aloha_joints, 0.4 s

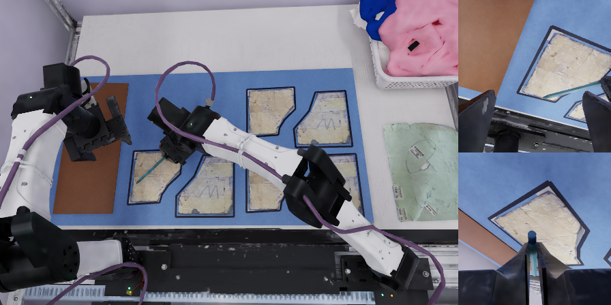R joints 59 144 131 -52 0 101, 278 225 55, 20 37 -91, -63 -66 -41, 6. L joints 10 85 71 -63 -2 -15, 269 351 130, 20 6 -98, 43 -90 3, 88. Camera 4 6 849, 33 7 -94, 3 -100 -7
[0.178, 1.477, 1.237, -1.103, -0.027, -0.269, 1.00, 1.038, 2.511, 2.282, -0.908, 0.005, 1.757, 0.07]

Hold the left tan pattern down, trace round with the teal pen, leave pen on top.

[0.178, 1.477, 1.237, -1.103, -0.027, -0.269, 1.00, 1.027, 2.545, 2.286, -0.915, -0.029, 1.773, 0.00]
